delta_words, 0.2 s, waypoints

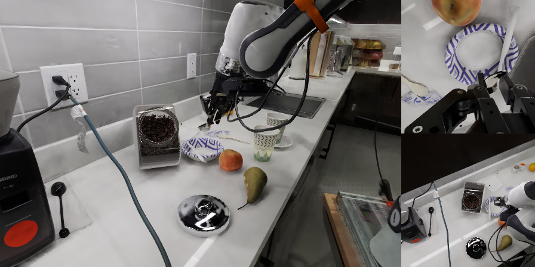R 51 261 715, -21 95 24, -88 -8 -47, 24. Camera 413, 1 40 92, 100 -3 0

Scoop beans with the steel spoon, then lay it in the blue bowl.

R left 1 down 75 away 5 tipaway 6 ccw 13 tipright 1 close 23
